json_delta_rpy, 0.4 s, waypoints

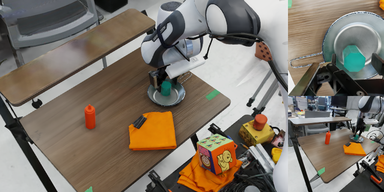R 610 -143 39, 0 0 -100, 11 99 0, 66. Camera -71 518 1030, 52 -42 -74, -63 -77 0

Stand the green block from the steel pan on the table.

{"arm": {"position": {"x": 2.7, "y": -0.8, "z": -4.6}, "rotation": {"roll": 0.1, "pitch": -0.2, "yaw": 0.0}}}
